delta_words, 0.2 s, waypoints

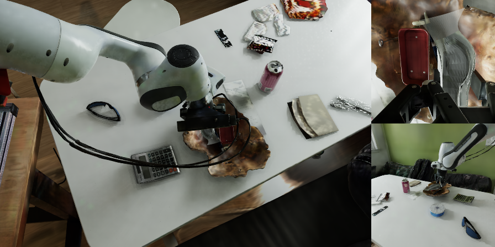R 71 803 408, 22 97 1, -97 22 -1, 44. Camera 897, 0 89 45, 100 0 0

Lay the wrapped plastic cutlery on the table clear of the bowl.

R left 18 up 17 away 42 tipnear 1 cw 1 tipleft 2 close 41
